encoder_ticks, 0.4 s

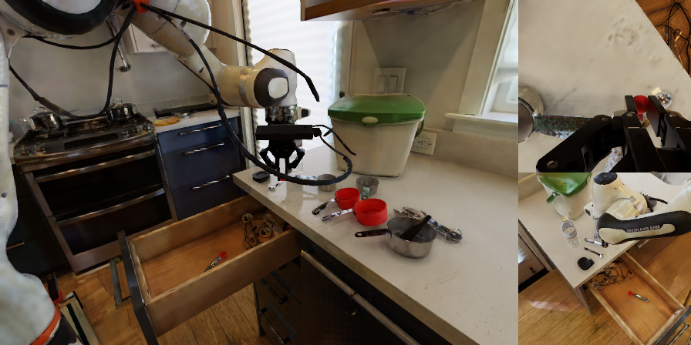R joints -16 20 15 -106 -4 126 -34, 627 -22 53, -2 0 -100, -56 83 1, 18. Camera 85 -458 386, 65 64 -41, 67 -73 -8
1871,2273,2213,837,2000,3483,1661,18

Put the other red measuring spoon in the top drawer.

1876,2255,2212,830,2003,3479,1675,0
